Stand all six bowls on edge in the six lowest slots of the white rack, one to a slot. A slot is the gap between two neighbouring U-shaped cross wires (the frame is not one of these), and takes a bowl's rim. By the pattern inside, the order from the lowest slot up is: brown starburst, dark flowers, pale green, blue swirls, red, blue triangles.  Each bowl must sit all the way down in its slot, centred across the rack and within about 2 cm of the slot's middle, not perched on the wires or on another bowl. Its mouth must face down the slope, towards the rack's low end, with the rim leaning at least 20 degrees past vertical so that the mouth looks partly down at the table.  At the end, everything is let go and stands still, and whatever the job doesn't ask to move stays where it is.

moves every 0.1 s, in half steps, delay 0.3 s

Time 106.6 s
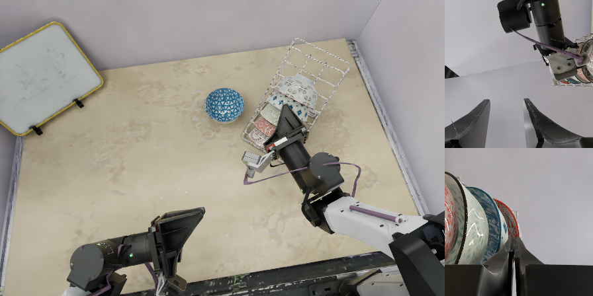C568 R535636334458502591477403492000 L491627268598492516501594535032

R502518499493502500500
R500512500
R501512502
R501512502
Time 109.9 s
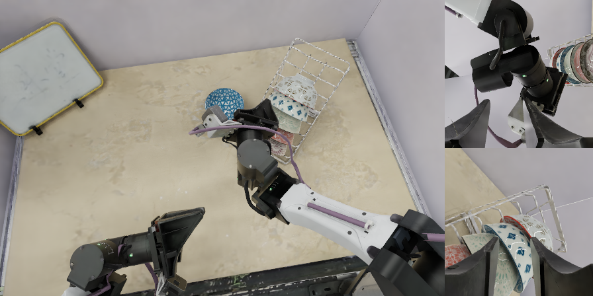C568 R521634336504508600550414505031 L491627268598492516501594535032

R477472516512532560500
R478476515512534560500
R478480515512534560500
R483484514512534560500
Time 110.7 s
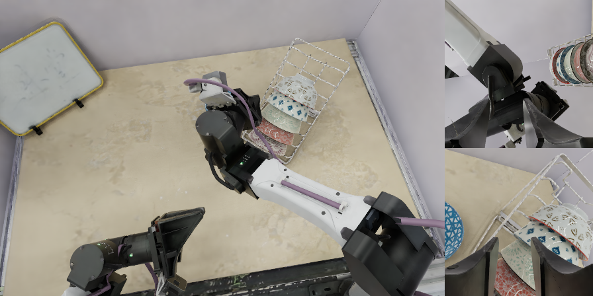C568 R516635341530516594583446482031 L491627268598492516501594535032

R493500514514534556500
R497504514513534554500
R500508514513534554500
R500510514514536553500
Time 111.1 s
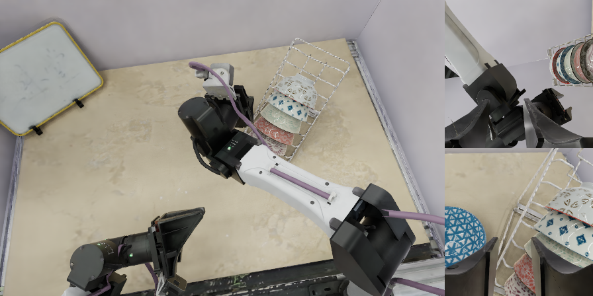C568 R513638343539523589589467469031 L491627268598492516501594535032

R506512515514536553500
R511518517513538551500
R516524516513536551500
R514534517513534551500
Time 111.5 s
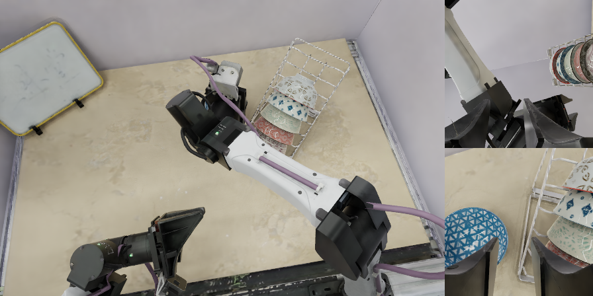C568 R510643344546531583589489455031 L491627268598492516501594535032

R512544518511530548500
R506536520509524542500
R501528523509518535500
R497516524510512529500
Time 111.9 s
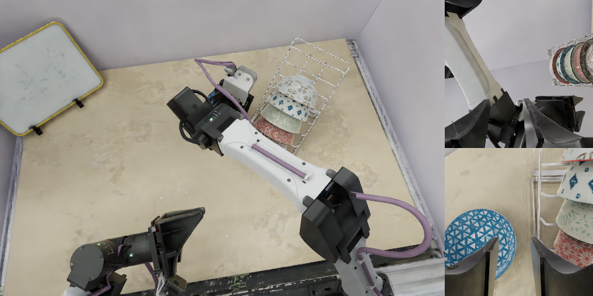C568 R513650345553538576580508441031 L491627268598492516501594535032

R494508526511508524500
R494504526511506519500
R494506526508504516500
R494508526507504514500
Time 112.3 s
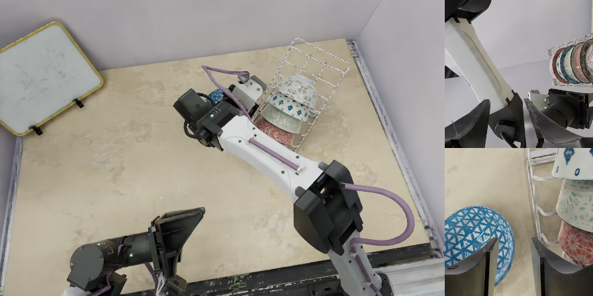C568 R514656345554544572574517434031 L491627268598492516501594535032

R495508528509504513500
R495506528509504513500
R494500526509502513500
R494494526509502513500
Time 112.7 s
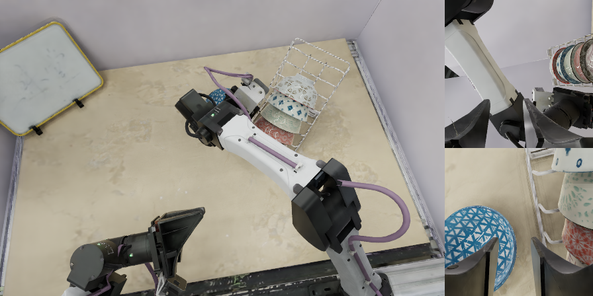C568 R514660346555545570571519432031 L491627268598492516501594535032

R492488524510500510500
R493488522508500509500
R493488522508500509500
R493488522507500507500
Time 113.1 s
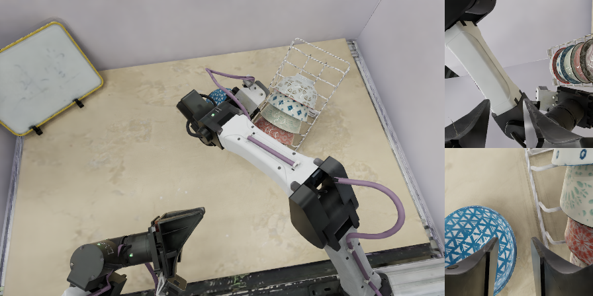C568 R514661347555546570570521432031 L491627268598492516501594535032

R495488521507500507500
R494490516506498505500
R493490512
R493492504
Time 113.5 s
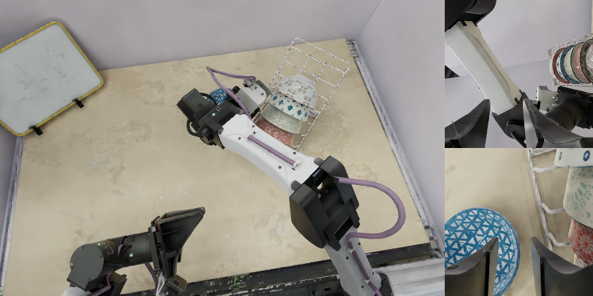C568 R514661348554546570569524431031 L491627268598492516501594535032

R497494499
R501496497
R502496496
R501496494
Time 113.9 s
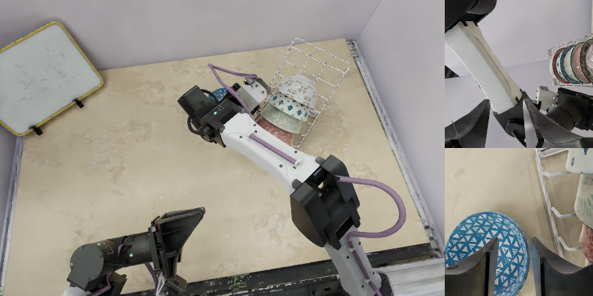C568 R513660350553545572569527433031 L491627268598492516501594535032

R502496496
R502496496
R502496496
R501494497
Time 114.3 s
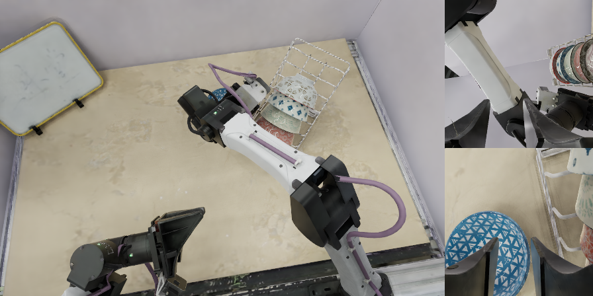C568 R513660350553545572569526433032 L491627268598492516501594535032

R501492497
R499490498
R500490500
R499508498
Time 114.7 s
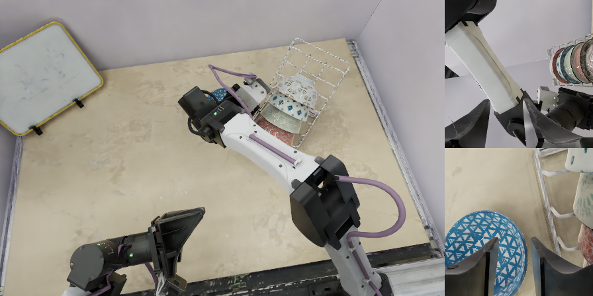C568 R513661350553545572569526433032 L491627268598492516501594535032

R498520497
R497530495
R496530501
R493526504
R492522506
R492524506
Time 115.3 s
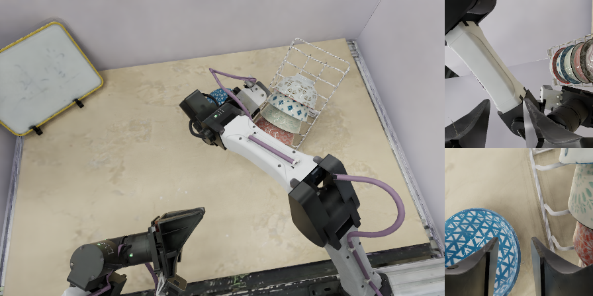C568 R515665348554546571570523432032 L491627268598492516501594535032

R493524504
R493528504
R493532504
R493528504
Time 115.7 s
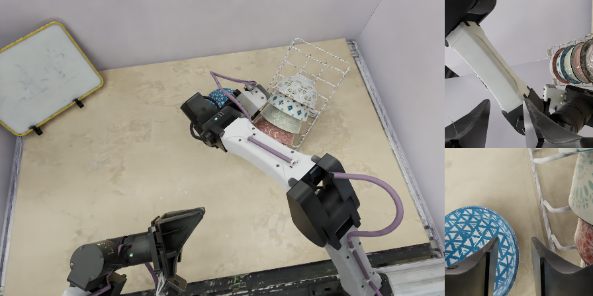C568 R514666349553546571569525432032 L491627268598492516501594535032

R495526503
R497526502
R496526501
R496524501
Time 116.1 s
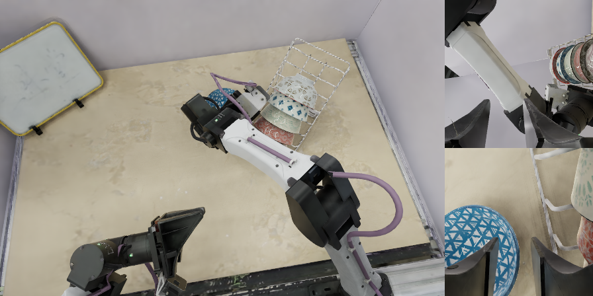C568 R514667349553545572569526433032 L491627268598492516501594535032

R497524502
R497522502
R497522499
R499522498
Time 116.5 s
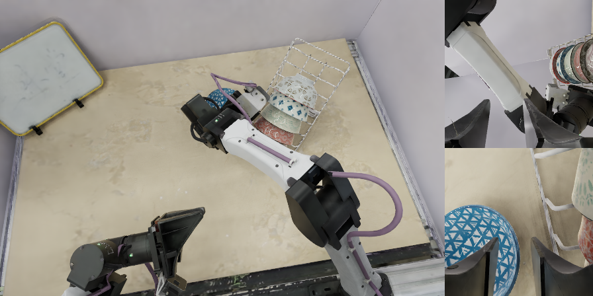C568 R514667349553545572569527433032 L491627268598492516501594535032

R499514498
R499506498
hold
hold
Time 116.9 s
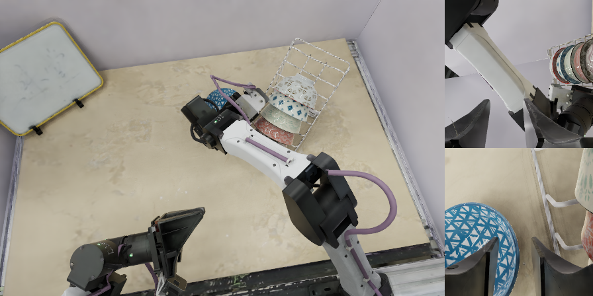C568 R514670349553545572569526432032 L491627268598492516501594535032

hold
R499498498499500498468
R499498498499500498468
R499498498499500498479
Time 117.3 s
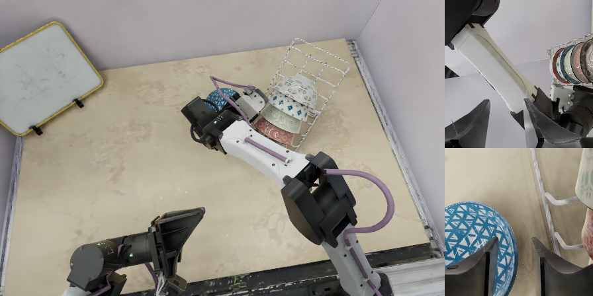C568 R514670349553545572569526432032 L491627268598492516501594535032

R502498499498500497495
R502498499498500497495
R500498500499500498495
R500468500
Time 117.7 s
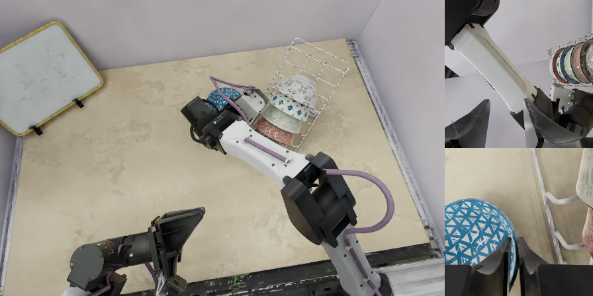C568 R513670349553545572568527432006 L491627268598492516501594535032

R500438500
R492412510502492489495
R481390522506484481495
R473380531510476472495
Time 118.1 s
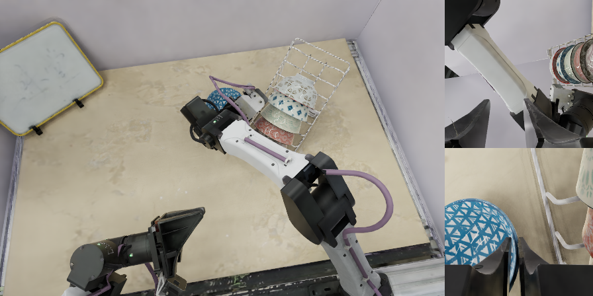C568 R514669348554546570569523432006 L491627268598492516501594535032

R470372535513474462495
R480364538517474457495
R489352541518474456495
R504346541521476457495
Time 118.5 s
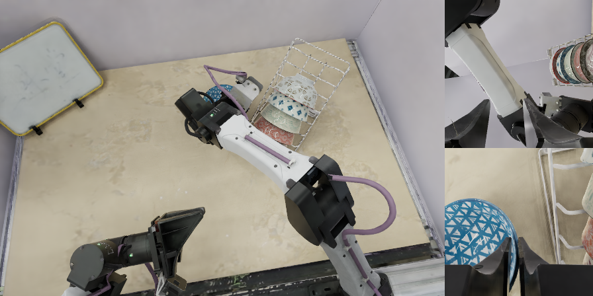C568 R511661350551544574579512439006 L491627268598492516501594535032

R511360531521486471495
R521346527524488472495
R519358521525496488495
R525348519526492482495
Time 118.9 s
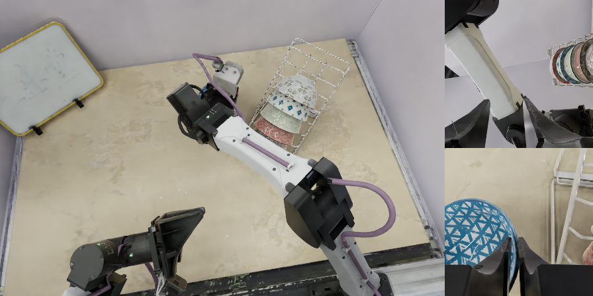C568 R508654354546534582588490454006 L491627268598492516501594535032

R530338519524488479495
R529354514523492484495
R530342516524490481495
R530336516525486480495
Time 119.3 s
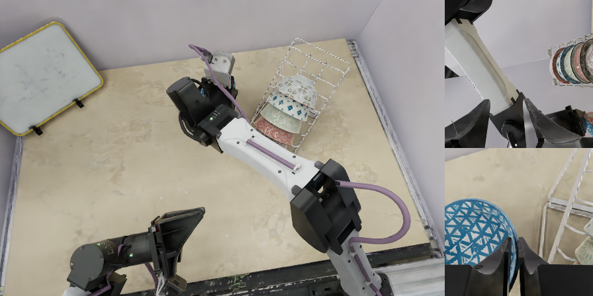C568 R508647355543528586590477462006 L491627268598492516501594535032

R531358513523488484495
R533352514525484483495
R533346516525480480495
R535338515524474474495
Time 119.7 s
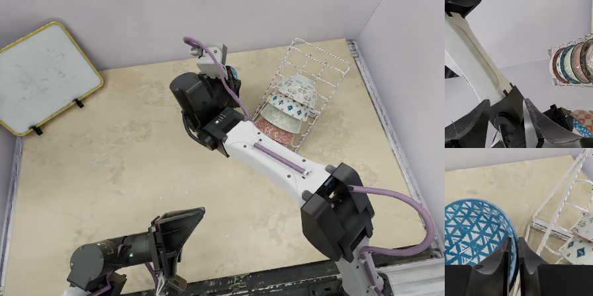C568 R510637356540520590587461470006 L491627268598492516501594535032

R529352514524480486495
R529344511526478485495
R530344509528476481495
R533344506527470472495
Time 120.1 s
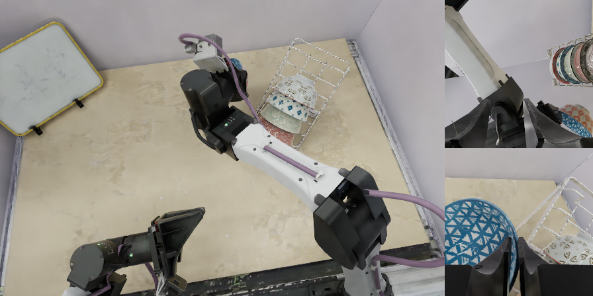C568 R513628357534514593582447479006 L491627268598492516501594535032

R529358504528476484495
R531352506529474483495
R531348503530472480495
R533346499530468473495
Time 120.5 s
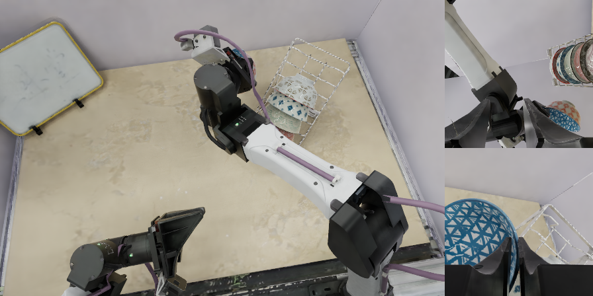C568 R516620358525509596574434487006 L491627268598492516501594535032

R531358496529476483495
R533352495531474481495
R530352491533472478495
R535352491533466470495
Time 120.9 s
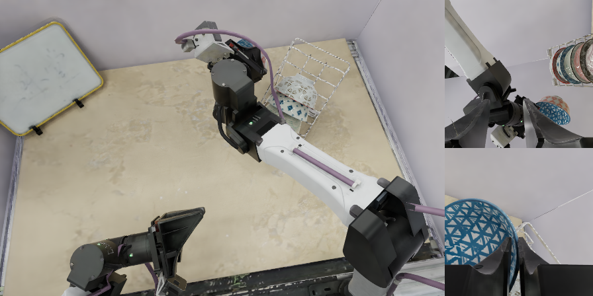C568 R519612360515505599563422494006 L491627268598492516501594535032

R543348488535466466495
R534358486535472481495
R531356481536472478495
R529362478536468475495
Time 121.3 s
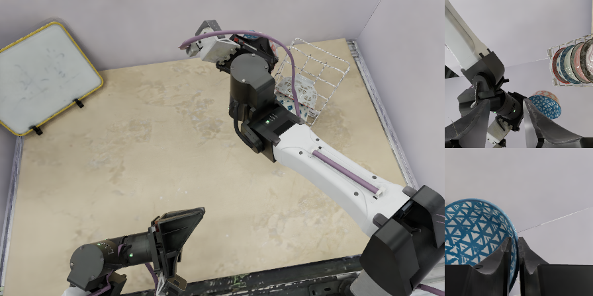C568 R522606360504503600549413501006 L491627268598492516501594535032

R536366475536466468495
R547370473536464464495
R551370468537464463495
R545386462535462459495
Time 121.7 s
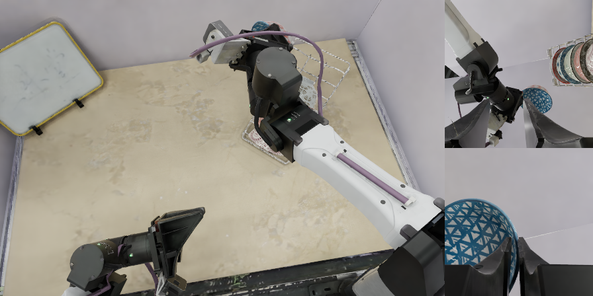C568 R526600360492501600534406504006 L491627268598492516501594535032

R541404457534462458495
R537426455534462458495
R530438455533462460495
R519434460533468470495
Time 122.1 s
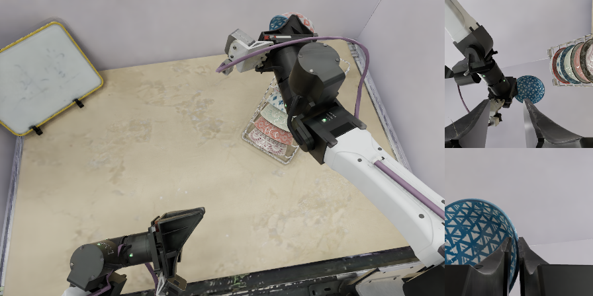C568 R535595359479501598514401504006 L491627268598492516501594535032

R510428462533472478495
R506420462536474482495
R507420461537478487495
R512416465537482490495
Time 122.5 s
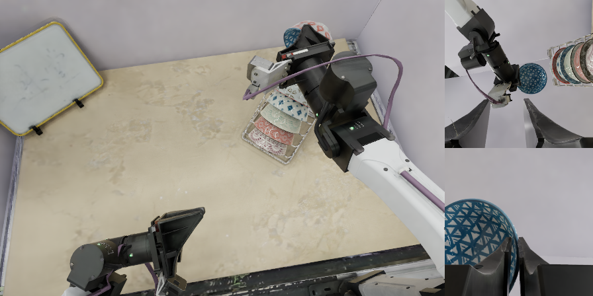C568 R540600357468508594496400507006 L491627268598492516501594535032

R512412468537484494495
R510408469538486496495
R512408468538486496495
R513408469538488496495
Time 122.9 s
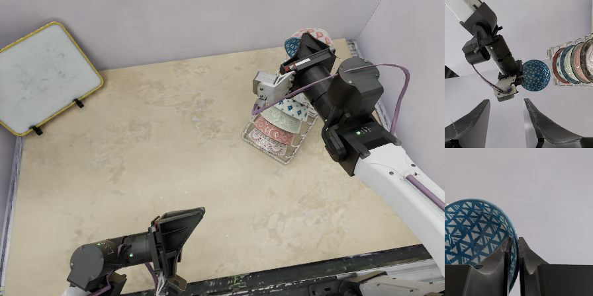C568 R541604356462511592488401507006 L491627268598492516501594535032

R513404472539488497495
R511398473540490499495
R506394474540490502495
R506390474541492504495
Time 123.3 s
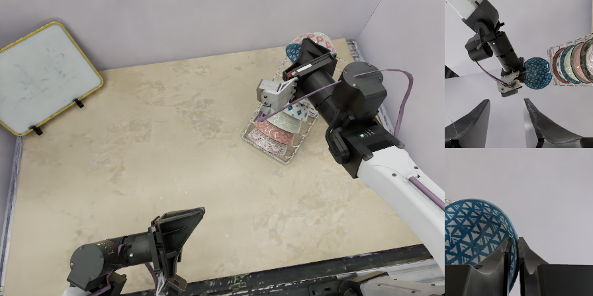C568 R542607355459514590483402507006 L491627268598492516501594535032

R505390475539492505495
R508390476539494505495
R507392478538494506495
R504408485535496505495
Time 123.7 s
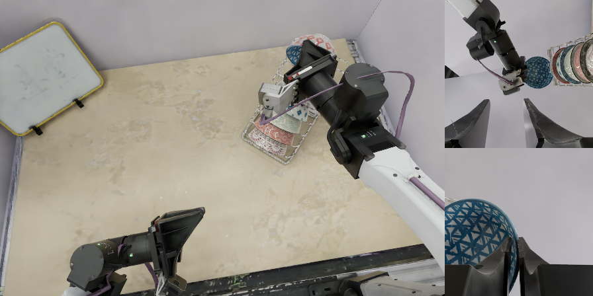C568 R542607354458514590482402507006 L491627268598492516501594535032

R500438493525498505495
R497468499517500503495
R498488504507500503495
R498496504
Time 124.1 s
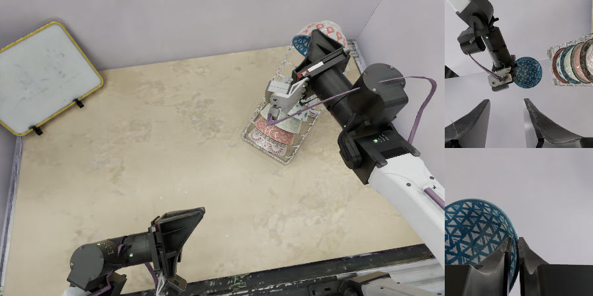C568 R543595351455501589483402493006 L491627268598492516501594535032

R498502504
R499506506
R499508506
R499510506
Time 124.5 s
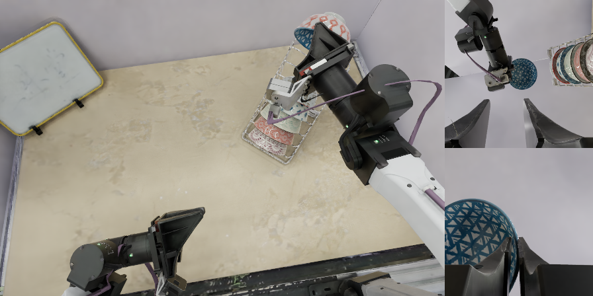C568 R543592351455497589484402489006 L491627268598492516501594535032

R499510506
R499510506
R501508504
R501504502
hold
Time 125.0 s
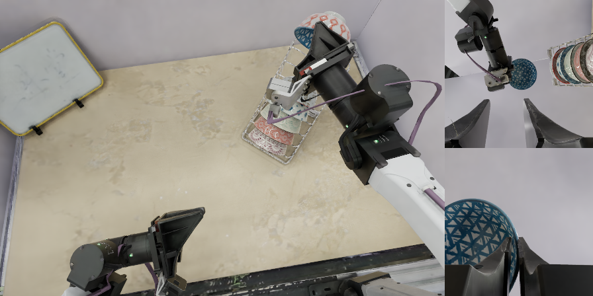C568 R543593352455497589484402489006 L491627268598492516501594535032

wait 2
R503516498506502505495
R507534496512502511495
R507562496514502507495
R506580498516502502495
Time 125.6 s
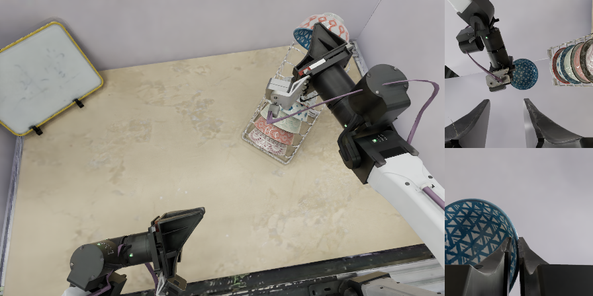C568 R543593352455497589484402489006 L491627268598492516501594535032

R503572501514500495495
R503554501515500494495
R503518498515500494495
R505508497515500494495
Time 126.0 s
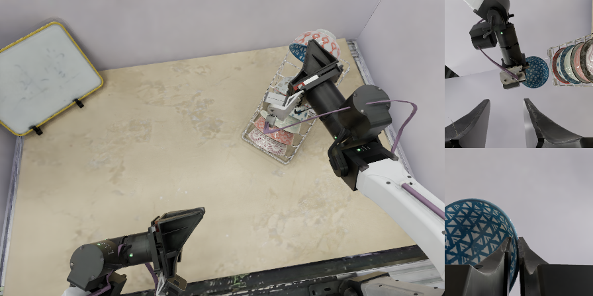C568 R543608352455496589486402488006 L491627268598492516501594535032

R508510497515500494495
R508512497513500494495
R504526495507502493495
R498524489505502494495
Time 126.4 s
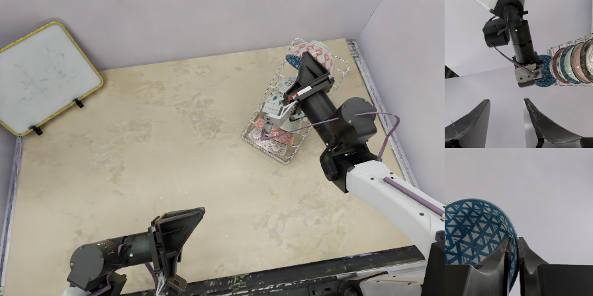C568 R543613352455493589485402484006 L491627268598492516501594535032

R497512488507502493495
R498512489505502494495
R494514492504502495495
R493518490502500496495
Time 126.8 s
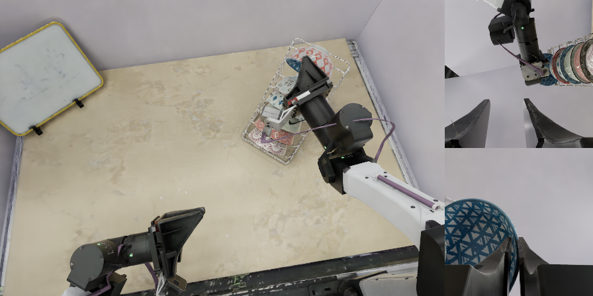C568 R544617352456493589484403484006 L491627268598492516501594535032

R492524491
R490526490498500497495
R489522491
R492514491
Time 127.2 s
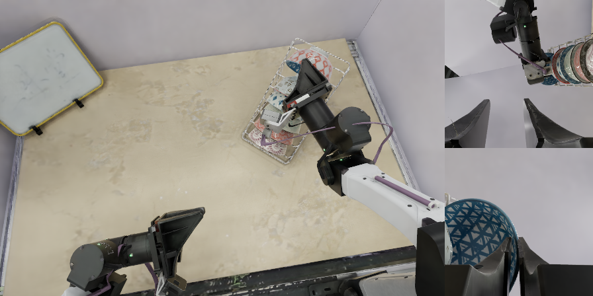C568 R544618351455493589483403483006 L491627268598492516501594535032

R496508493
R497508495
R497508495
R497508495
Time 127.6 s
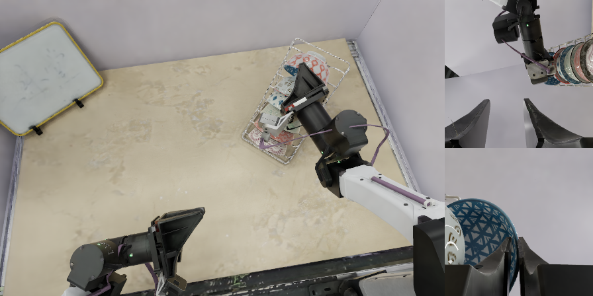C568 R543620351455494589483403484006 L491627268598492516501594535032

R497508495
R497508495
R496506498
R497506499
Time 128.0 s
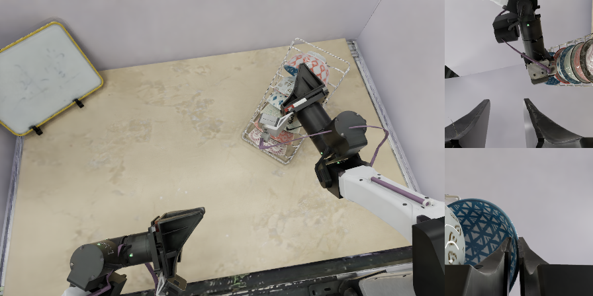C568 R543620350456493589482403483006 L491627268598492516501594535032

R497506499
R497506499
R497506499
R497506499
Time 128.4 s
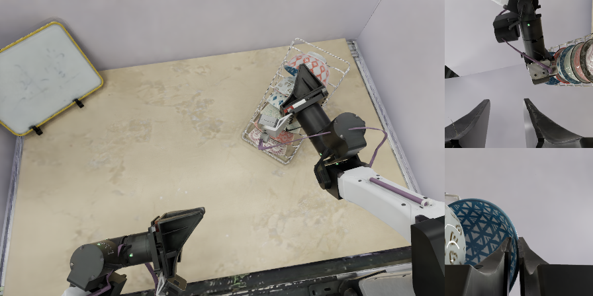C568 R543620350456493590481403483006 L491627268598492516501594535032

R497506499
R497506499
R497506499
R498506501
R500506500497500499514
R500506500497498499510
R500506500497500499509
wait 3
R501504497
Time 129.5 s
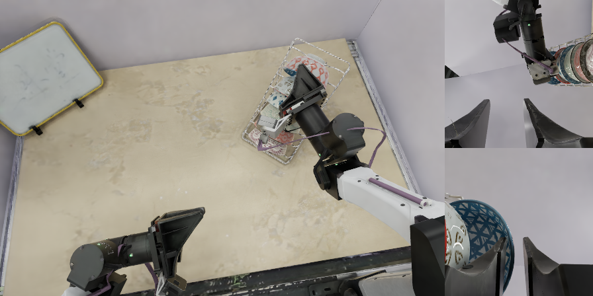C568 R542621350456494589481403484016 L491627268598492516501594535032

R499510496501500502500
R493518486
R488524479
R481524472
R480516470507502503500
R478506464509504503500
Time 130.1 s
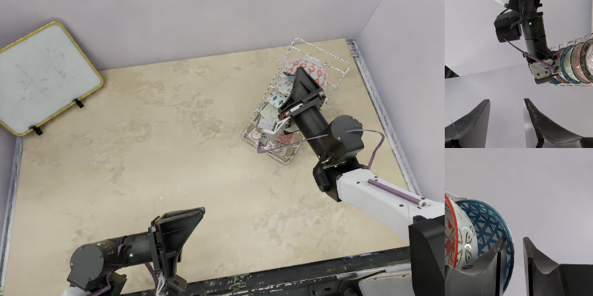C568 R541625348454496589481403486016 L491627268598492516501594535032

R476500461509504503500
R486484451509504503500
R505472443507506503500
R525456430507508503500
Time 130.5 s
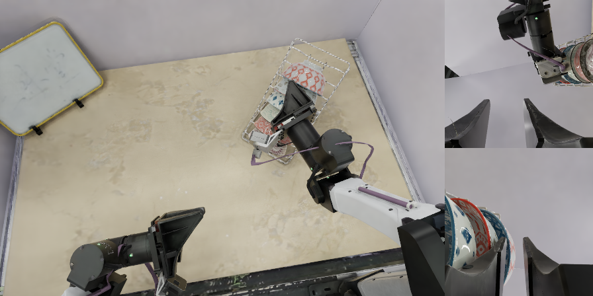C568 R536629342453496588481403485016 L491627268598492516501594535032

R531442421507508503500
R528458430503508501500
R526480434497508499500
R524500443492508496500
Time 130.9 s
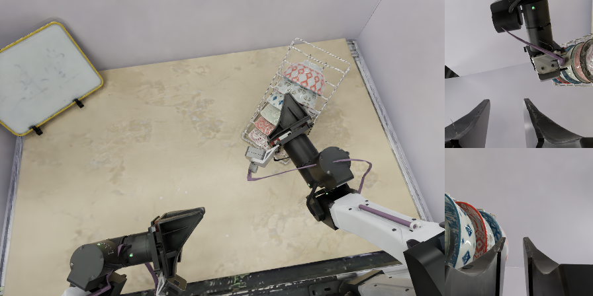C568 R536624332453492588483403482016 L491627268598492516501594535032

R523510445489508495500
R523506455492508496500
R520508465492508496540
R518516473492506496540
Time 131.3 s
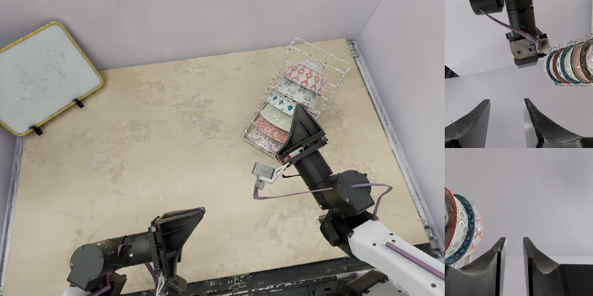C568 R538618321453489588484403480016 L491627268598492516501594535032

R516520477489506495533
R515520483492506496506
R512516485493506497500
R513516487493506497500
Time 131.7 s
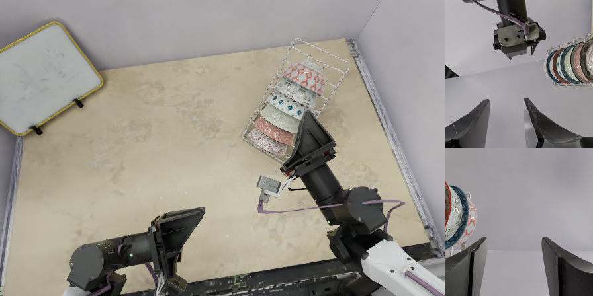C568 R540616315453489588484403480056 L491627268598492516501594535032

R513516487493506497500
R514510485495506496500
R512512492495506496500
R509516499495506496500
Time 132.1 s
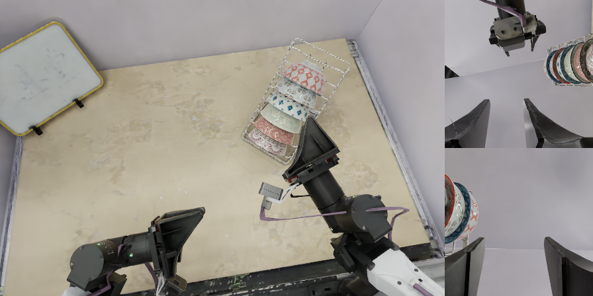C568 R540616312453490588484403480059 L491627268598492516501594535032

R507520503493506497500
R508520504493504497500
R508520504493504497500
R508518504493504497500
